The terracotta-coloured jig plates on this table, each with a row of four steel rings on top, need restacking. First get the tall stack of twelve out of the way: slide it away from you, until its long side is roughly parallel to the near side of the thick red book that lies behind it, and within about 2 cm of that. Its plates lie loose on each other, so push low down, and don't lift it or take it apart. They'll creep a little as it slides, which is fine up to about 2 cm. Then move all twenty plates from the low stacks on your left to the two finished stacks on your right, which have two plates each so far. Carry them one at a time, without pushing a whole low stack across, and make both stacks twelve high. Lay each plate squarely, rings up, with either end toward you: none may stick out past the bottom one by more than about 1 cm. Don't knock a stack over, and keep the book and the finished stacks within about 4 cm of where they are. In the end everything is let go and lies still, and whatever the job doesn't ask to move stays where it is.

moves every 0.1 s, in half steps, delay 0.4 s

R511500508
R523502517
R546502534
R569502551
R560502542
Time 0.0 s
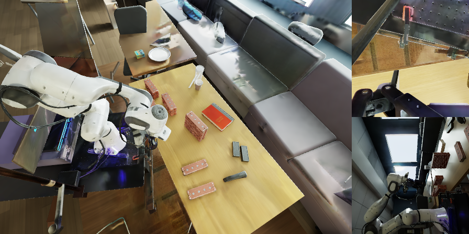C557 R458719347473596506469485594089e369601354

R568504544499500498500
R574504546499498494500
R583504555500494488500
R589504561501492486500
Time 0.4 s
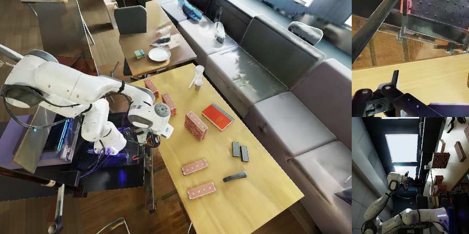C557 R464719352474596506468485594089e374600354

R590504562502490483500
R590504562503488480500
R590504562503486477500
R588504563503484477500
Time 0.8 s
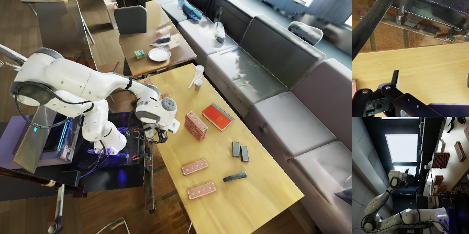C557 R474720359479598505463487592089e381598354

R588504563505484476500
R588504563506482478500
R589504561506482478500
R589506561506482478500
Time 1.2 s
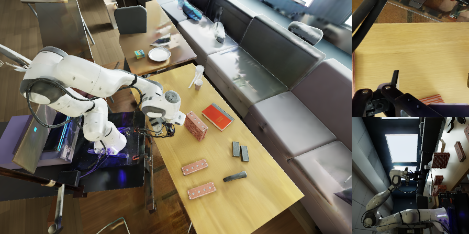C557 R487721367490599504456492589089e388598356

R590506562506482478500
R590506562507484480500
R589506561508484482500
R584506556507486484500
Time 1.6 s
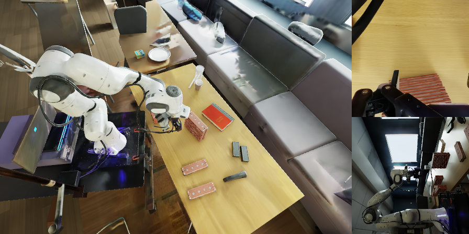C557 R499721376502600506448496585089e394597358

R567506543506490490500
R560506538503494494500
R553504534503496496500
R548504533
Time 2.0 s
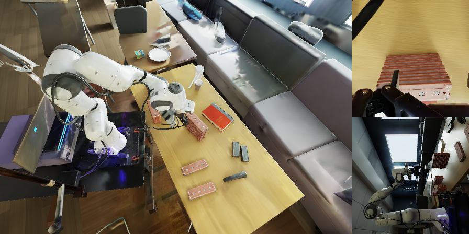C557 R510721385512599510442499581089e401598360

R544502530
R538502527503496498500
R533502523
R530502520
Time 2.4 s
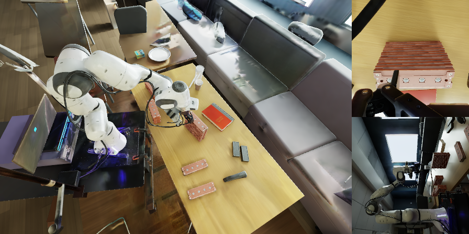C557 R517722389514598510440500580089e407599362

R527502519
R527502519
R524502519
R520502516
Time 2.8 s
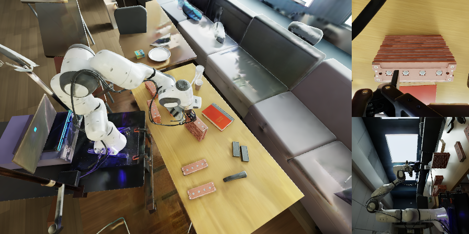C557 R521722392515598511440500580089e411599364

R514502513
R510500510
R509500509
R509498509
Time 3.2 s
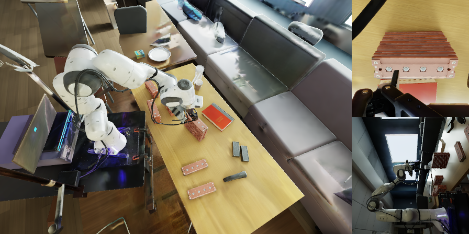C557 R523722393515598511440500580089e412600365

R509498509
R507500508
R505500504
hold
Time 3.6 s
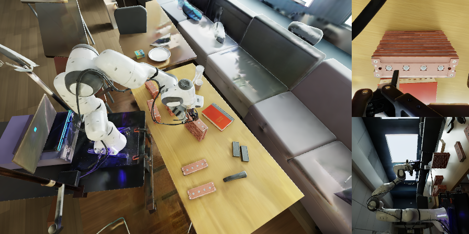C557 R524723393515598511439500580089e413600365

hold
hold
hold
hold
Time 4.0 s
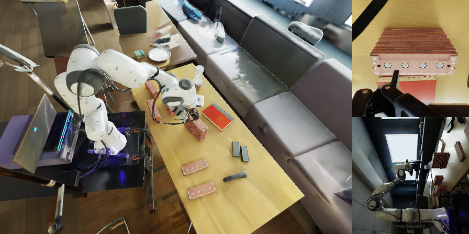C557 R525723395515598512439499579089e414600366

R498514497501500497500
R499528494502500495500
R499556489508500489500
R496580484512500484500
R491598480515500478500
R491596480514500476500
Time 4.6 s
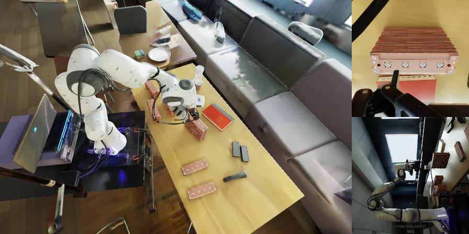C557 R525723395516598513439500579089e415601366

R490574478508500482500
R494562481506500483500
R497542483504500486500
R501546486506498485500
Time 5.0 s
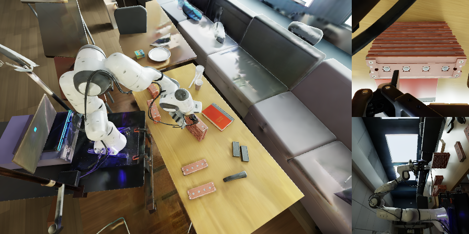C557 R526735394526594522439498579089e420603368

R505538488505498488500
R509548488507498487500
R512544489506500490500
R514554488505500488500
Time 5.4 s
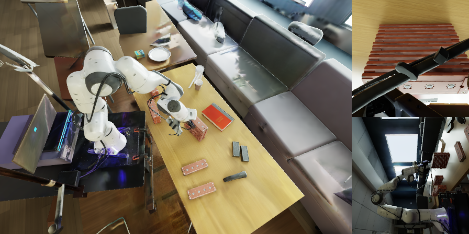C557 R524744392532591526439499579089e427605369

R515544490504500491500
R515558490501498493500
R514572492
R514584492
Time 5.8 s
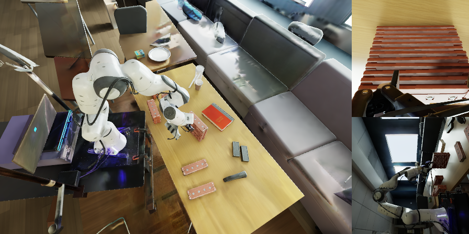C557 R523751392537588530439499579089e433609368

R514596492
R517602493
R516602496
R517600497
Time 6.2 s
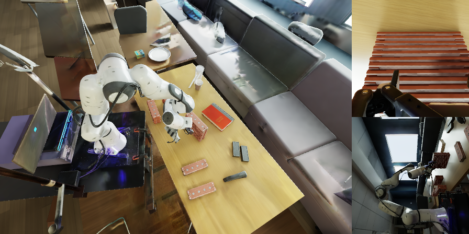C557 R523760391539587531439500579089e441614368

R518596499
R518568499e535550547
R518560499e528546551
R517552502
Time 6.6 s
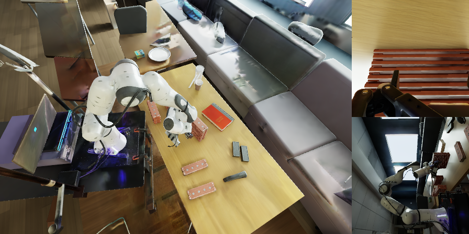C557 R524775390539587531439499579089e450622371

R515548506
R512538505
R513534502e510530538
R513528499e506526540
